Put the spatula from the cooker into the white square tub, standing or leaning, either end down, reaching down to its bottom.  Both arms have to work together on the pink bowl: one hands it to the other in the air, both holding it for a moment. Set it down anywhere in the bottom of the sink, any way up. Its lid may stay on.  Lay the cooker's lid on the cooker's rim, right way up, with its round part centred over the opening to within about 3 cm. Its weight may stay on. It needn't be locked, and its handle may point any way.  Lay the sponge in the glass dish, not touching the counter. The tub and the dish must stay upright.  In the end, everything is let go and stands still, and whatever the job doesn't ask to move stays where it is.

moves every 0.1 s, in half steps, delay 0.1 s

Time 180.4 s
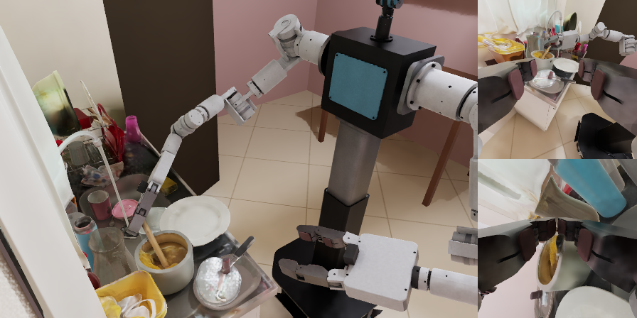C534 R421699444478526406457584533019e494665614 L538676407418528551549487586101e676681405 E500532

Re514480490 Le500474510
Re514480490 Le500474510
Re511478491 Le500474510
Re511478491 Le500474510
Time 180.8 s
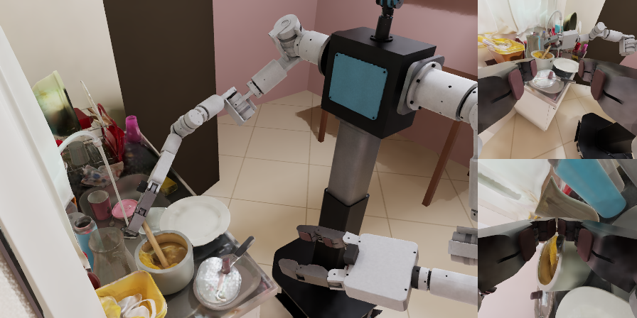C534 R421699444478526406457584533020e494665614 L538676407418528551549487586101e676681405 E500532

Re513480492 Le500474510
Re512480489 Le500474510
Re511478491 Le500474510
Re511478491 Le500474510
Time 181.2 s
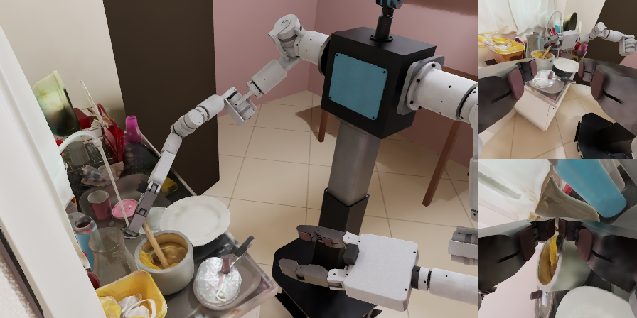C534 R421699444478526406457584533020e494665614 L538676407418528551549487586101e676681405 E500532

Re514480490 Le500474510
Re514480490 Le500474510
Re511478491 Le500474510
Re511478491 Le500474510
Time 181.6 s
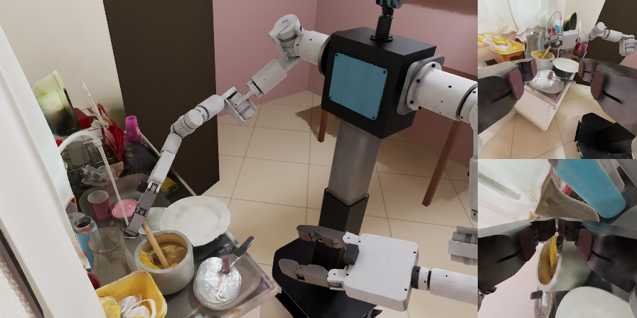C534 R421699444478526406457584533019e494665614 L538676407418528551549487586101e676681405 E500532

Re511478491 Le500474510
Re512480489 Le500474510
Re514480490 Le500474510
Re511478491 Le500474510
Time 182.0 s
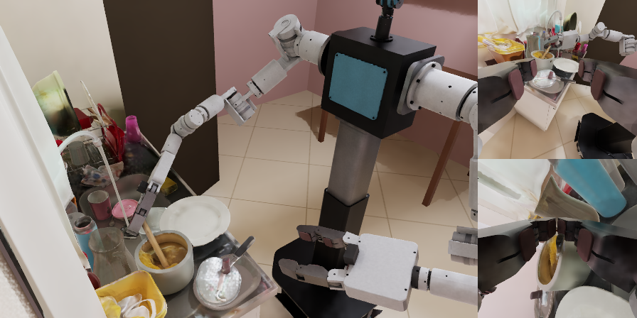C534 R421699444478526406457584533020e494665614 L538676407418528551549487586101e676681405 E500532

Re511478491 Le500474510
Re511480491 Le500474510
Re512480489 Le500474510
Re511478491 Le500474510
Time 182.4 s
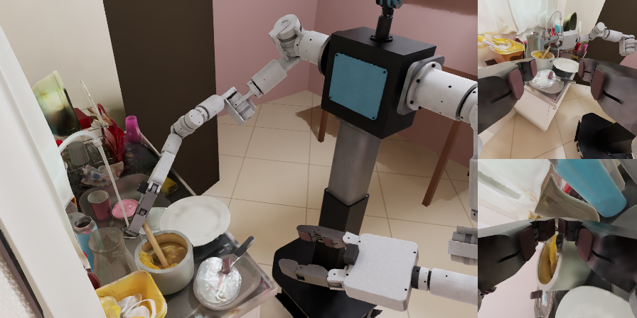C534 R421699444478526406457584533020e494665614 L538676407418528551549487586101e676681405 E500532

Re511478491 Le500474510
Re512480489 Le500474510
Re514480490 Le500474510
Re511478491 Le500474510
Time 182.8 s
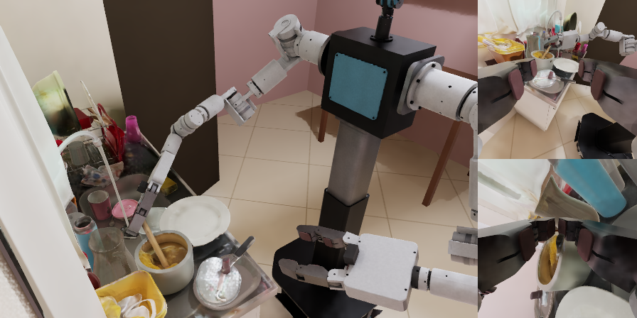C534 R421699444478526406457584533020e494665614 L538676407418528551549487586101e676681405 E500532

Re511478491 Le500474510
Re511480491 Le500474510
Re512480489 Le502474508
Re511480491 Le500474510
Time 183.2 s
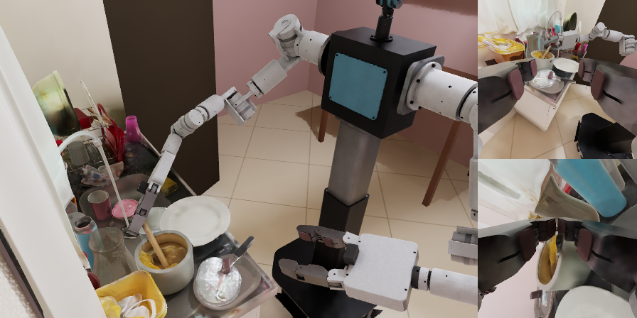C534 R421699444478526406457584533019e494665614 L538676407418528551549487586101e676681405 E500532

Re511478491 Le501474510
Re511478491 Le501474510
Re514480490 Le501474510
Re514480490 Le501474510
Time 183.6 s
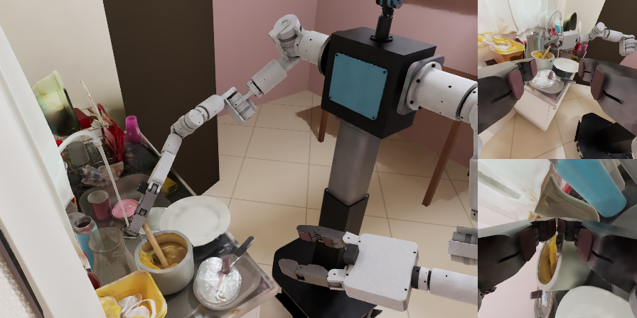C534 R421699444478526406457584533020e494665614 L538676407418528551549487586101e676681405 E500532

Re511478491 Le500474510
Re511478491 Le500474510
Re512480489 Le501474510
Re514480490 Le501474510
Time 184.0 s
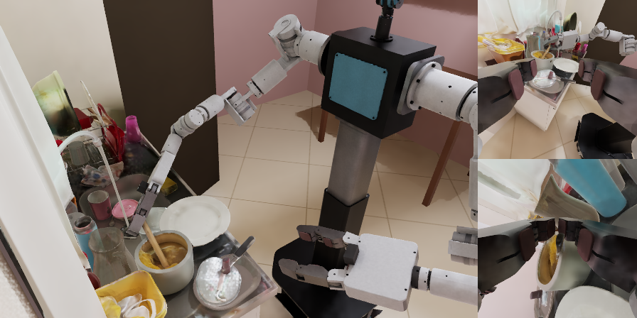C534 R421699444478526406457584533020e494665614 L538676407418528551549487586101e676681405 E500532

Re511478491 Le501474510
Re511478491 Le500474510
Re511478491 Le500474510
Re512480489 Le500474510
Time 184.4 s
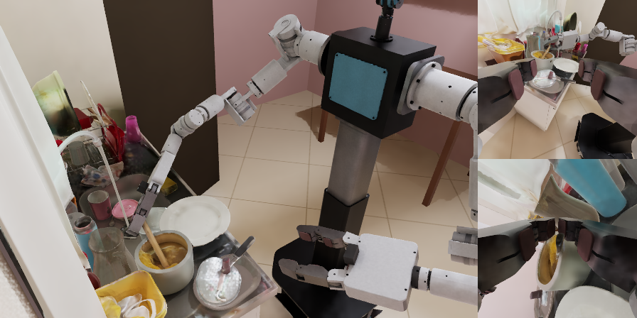C534 R421699444478526406457584533019e494665614 L538676407418528551549487586101e676681405 E500532

Re512480489 Le500474510
Re511478491 Le500474510
Re511478491 Le500474510
Re512480489 Le500474510
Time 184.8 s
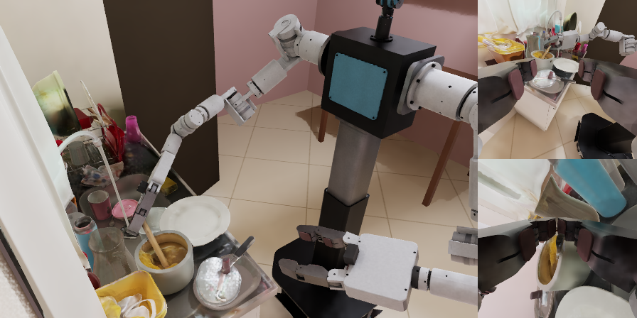C534 R421699444478526406457584533020e494665614 L538676407418528551549487586101e676681405 E500532

Re512480489 Le500474510
Re511478491 Le500474510
Re511478491 Le500474510
Re511480491 Le500474510
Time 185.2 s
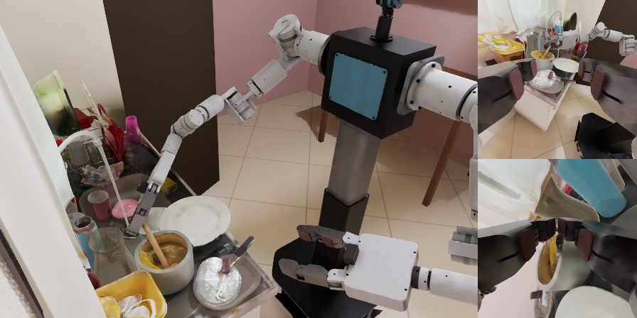C534 R421699444478526406457584533020e494665614 L538676407418528551549487586101e676681405 E500532

Re512480489 Le500474510
Re511478491 Le501474510
Re511478491 Le501474510
Re512480489 Le502474508
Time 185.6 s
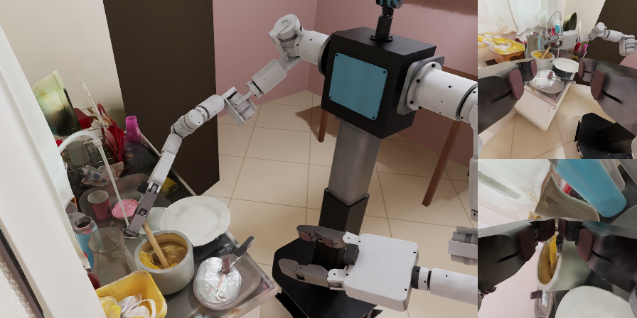C534 R421699444478526406457584533020e494665614 L538676407418528551549487586101e676681405 E500532

Re514480490 Le501474510
Re511478491 Le500474510
Re511478491 Le501474510
Re514480490 Le501474510
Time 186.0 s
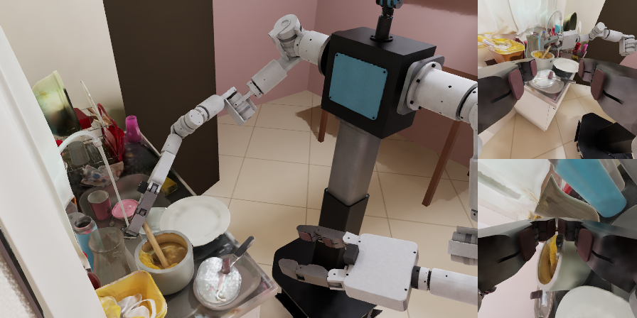C534 R421699444479527406457584533019e494665614 L538676407418528551549487586101e676681405 E500532

Re514480490 Le501474510
Re511478491 Le501474510
Re511478491 Le501474510
Re511478491 Le501474510
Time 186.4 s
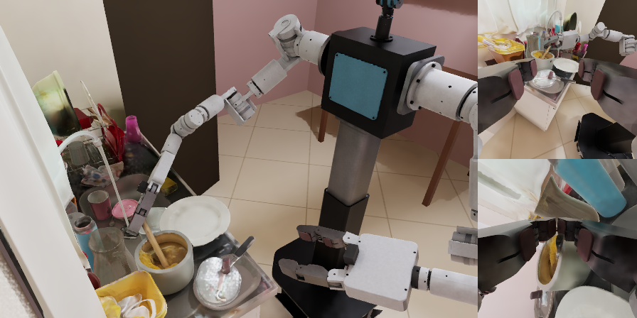C534 R421699444478526406457584533020e494665614 L538676407418528551549487586101e676681405 E500532

Re511478491 Le501474510
Re512480489 Le501474510
Re514480490 Le501474510
Re511478491 Le501474510
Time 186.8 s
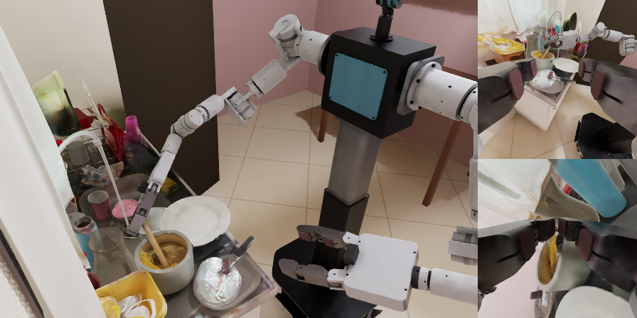C534 R421699444478526406457584533020e494665614 L538676407418528551549487586101e676681405 E500532

Re511478491 Le501474510
Re512480489 Le501474510
Re514480490 Le501474510
Re511478491 Le501474510
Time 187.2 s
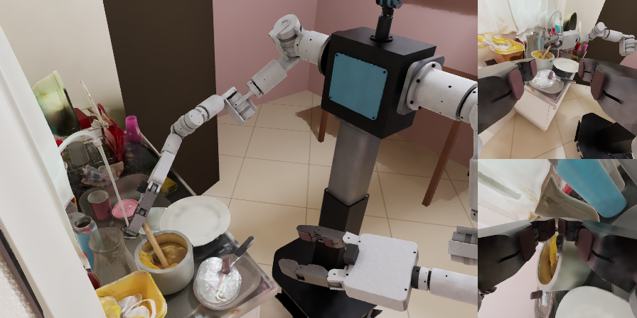C534 R421699445478526406457584533019e494665614 L538676407418528551549487586101e676681405 E500532

Re511478491 Le501474510
Re511480491 Le501474510
Re512478489 Le501474510
Re511478491 Le501474510
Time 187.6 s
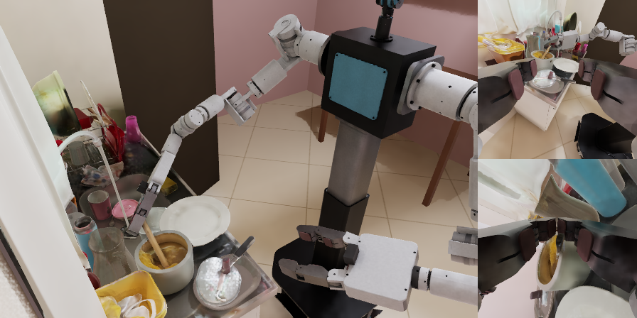C534 R421699444478526406457584533020e494665614 L538676407418528551549487586101e676681405 E500532

Re511478491 Le501474510
Re514480490 Le501474510
Re514480490 Le501474510
Re511478491 Le501474510
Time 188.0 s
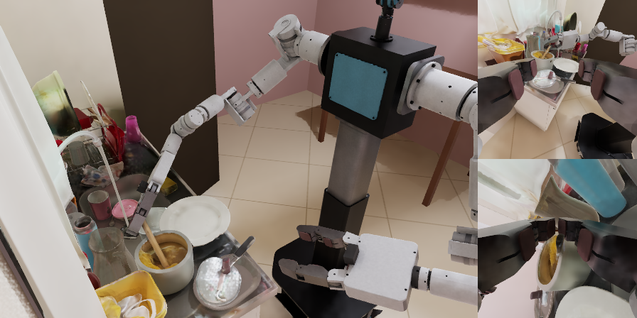C534 R421699444478526406457584533020e494665614 L538676407418528551549487586101e676681405 E500532

Re511478491 Le501474510
Re512480489 Le501474510
Re514480490 Le501474510
Re511478491 Le501474510
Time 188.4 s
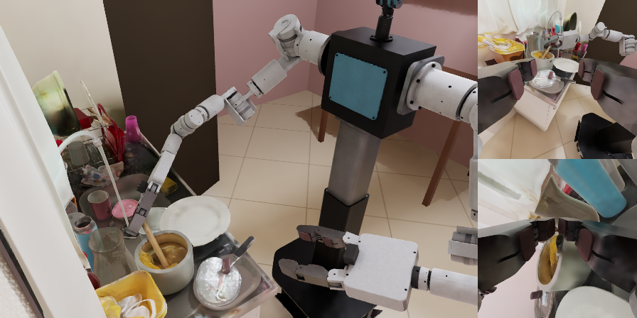C534 R421699445478526406457584533019e494665614 L538676407418528551549487586101e676681405 E500532

Re511478491 Le501474510
Re512478489 Le502474508
Re511480491 Le502474508
Re511478491 Le501474510
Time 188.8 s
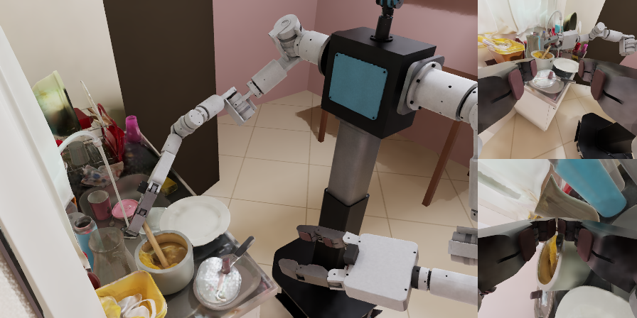C534 R421699444478526406457584533019e494665614 L538676407418528551549487586101e676681405 E500532

Re511478491 Le501474510
Re514480490 Le501474510
Re514480490 Le501474510
Re511478491 Le501474510
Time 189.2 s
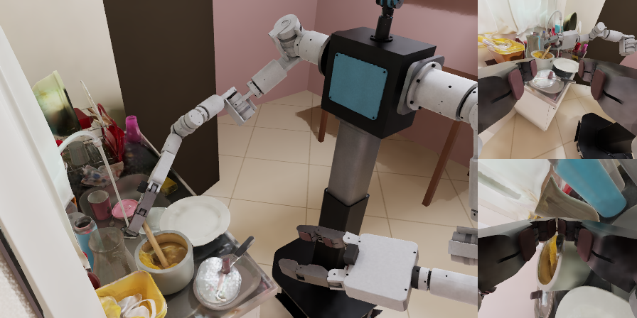C534 R421699444478526406457584533020e494665614 L538676407418528551549487586101e676681405 E500532

Re511478491 Le501474510
Re512480489 Le501474510
Re514480490 Le501474510
Re511478491 Le501474510
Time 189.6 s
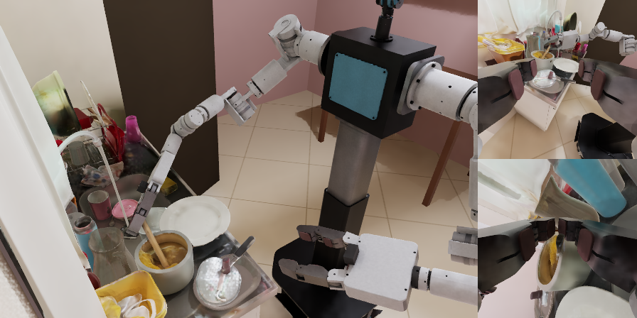C534 R421699444478526406457584533020e494665614 L538676407418528551549487586101e676681405 E500532

Re511478491 Le501474510
Re511478491 Le501474510
Re512480489 Le501474510
Re514480490 Le501474510
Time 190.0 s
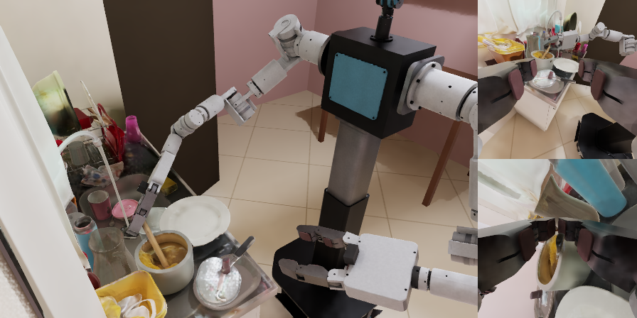C534 R421699444478526406457584533019e494665614 L538676407418528551549487586101e676681405 E500532

Re511478491 Le501474510
Re511478491 Le501474510
hold
hold
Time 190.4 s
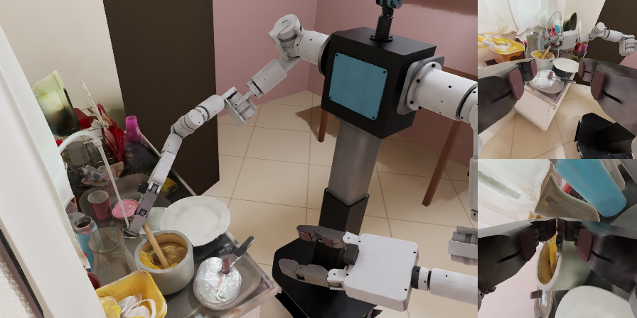C534 R421699444479526406457584533019e494665614 L538676407418528551549487586101e676681405 E500532

hold
hold
hold
hold
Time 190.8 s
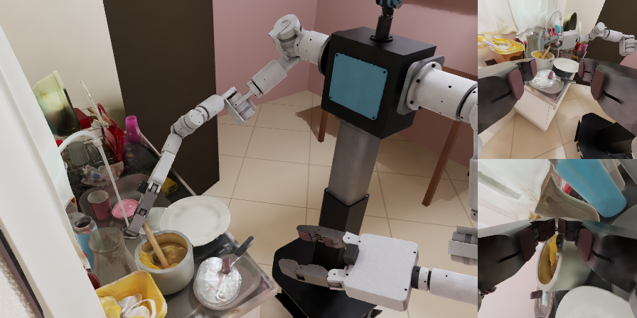C534 R421699444478526406457584533020e494665614 L538676407418528551549487586101e676681405 E500532

hold
hold
hold
hold
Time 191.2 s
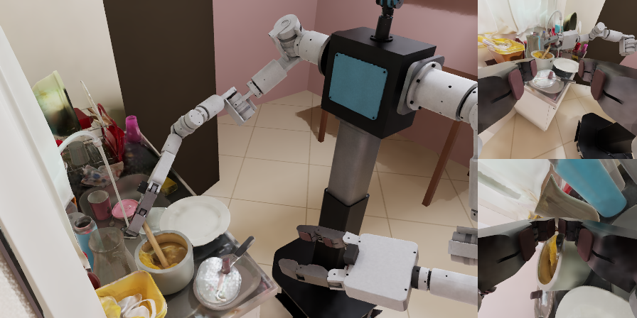C534 R421699444478526406457584533020e494665614 L538676407418528551549487586101e676681405 E500532

hold
hold
hold
hold
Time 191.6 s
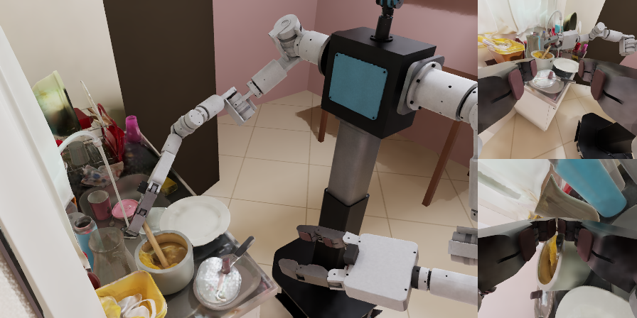C534 R421699444478526406457584533019e494665614 L538676407418528551549487586101e676681405 E500532

hold
hold
hold
hold
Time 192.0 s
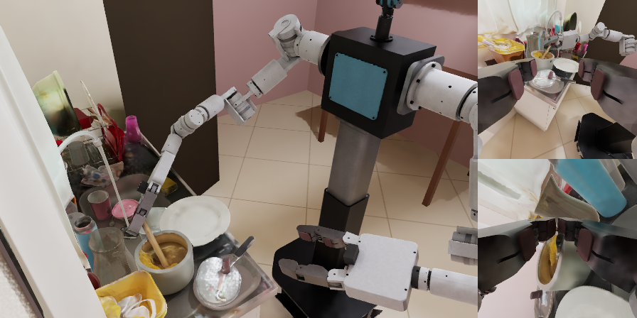C534 R421699444478526406457584533020e494665614 L538676407418528551549487586101e676681405 E500532

hold
hold
hold
hold
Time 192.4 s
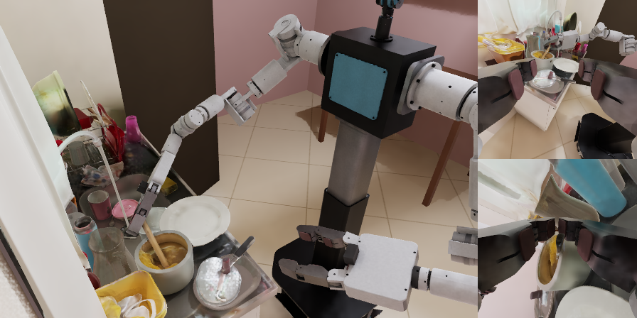C534 R421699444478526406457584533020e494665614 L538676407418528551549487586101e676681405 E500532

hold
hold
hold
hold
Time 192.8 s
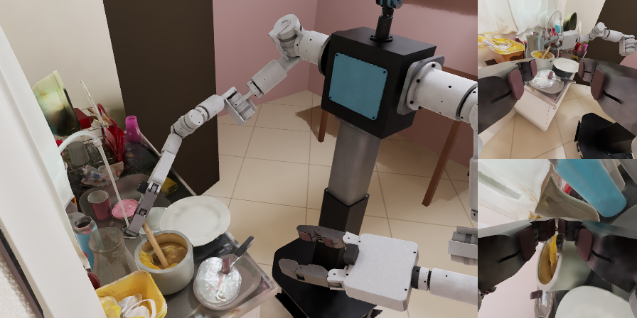C534 R421699444478526406457584533019e494665614 L538676407418528551549487586101e676681405 E500532

hold
hold
hold
hold
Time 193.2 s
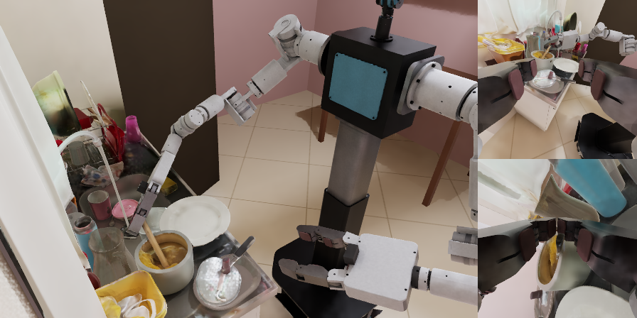C534 R421699444478526406457584533019e494665614 L538676407418528551549487586101e676681405 E500532

hold
hold
hold
hold
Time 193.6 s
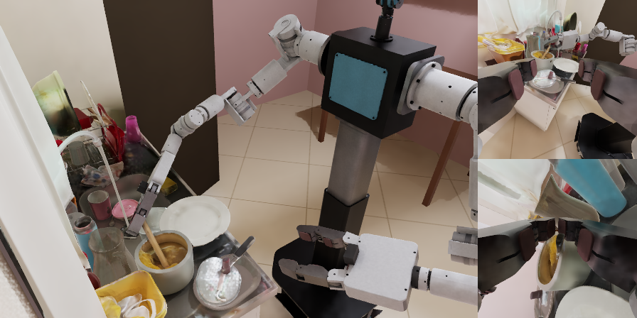C534 R421699444478526406457584533020e494665614 L538676407418528551549487586101e676681405 E500532

hold
hold
hold
hold
